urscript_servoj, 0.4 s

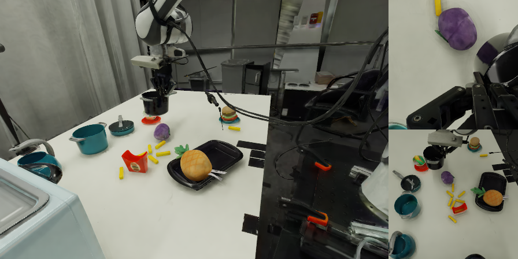R joints 4 42 -13 -84 13 129 77, 735 -68 155, 7 2 -100, 100 0 7, 5. Camera 183 480 407, 53 -71 -47, -82 -57 -6
servoj([0.0742, 0.7261, -0.2225, -1.4674, 0.2286, 2.2464, 1.3459])
rq_move(242)

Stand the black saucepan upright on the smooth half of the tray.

servoj([0.1196, 0.4790, -0.2351, -1.8532, 0.1770, 2.3757, 1.2233])
rq_move(255)
